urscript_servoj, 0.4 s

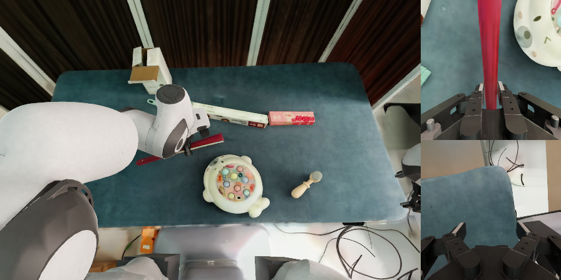R joints -28 -11 -20 -152 -6 142 9, 280 -557 157, 0 0 -100, -99 12 0, 81. L joints 3 7 -19 -145 5 152 5, 438 120 91, -1 0 -100, -94 -34 0, 19. Camera 112 6 875, 41 3 -91, 3 -100 -2
servoj([-0.4903, -0.1844, -0.3543, -2.6560, -0.1007, 2.4796, 0.1499]) # right
rq_move(12) # right
servoj([0.0461, 0.1179, -0.3283, -2.5383, 0.0822, 2.6458, 0.0905]) # left
rq_move(198) # left

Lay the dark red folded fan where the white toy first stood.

servoj([0.1187, 0.0432, -0.2776, -2.6386, 0.0264, 2.6765, 0.2377]) # left
rq_move(255) # left
